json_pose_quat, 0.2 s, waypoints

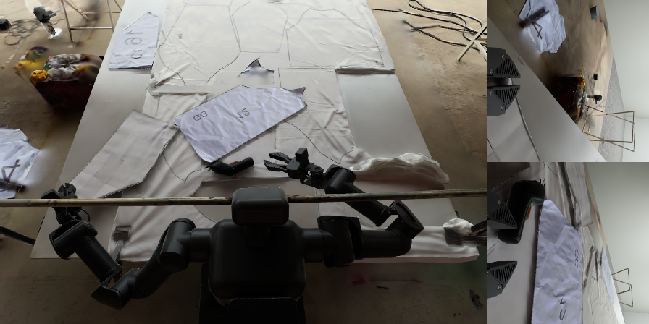R 453 -82 94, 55 75 -38, 78 -62 -10, 43. L 325 820 83, 73 55 -41, 60 -80 0, 10. Camera -194 37 1166, 51 0 -86, -1 -100 0
{"right": {"position": [0.453, -0.082, 0.094], "rotation": [0.279, -0.760, -0.335, -0.482], "gripper": 0.043}, "left": {"position": [0.325, 0.820, 0.083], "rotation": [0.171, -0.797, -0.265, -0.516], "gripper": 0.010}}

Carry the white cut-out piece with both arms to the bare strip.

{"right": {"position": [0.454, -0.109, 0.085], "rotation": [0.303, -0.729, -0.399, -0.466], "gripper": 0.044}, "left": {"position": [0.318, 0.835, 0.073], "rotation": [0.189, -0.790, -0.302, -0.499], "gripper": 0.000}}
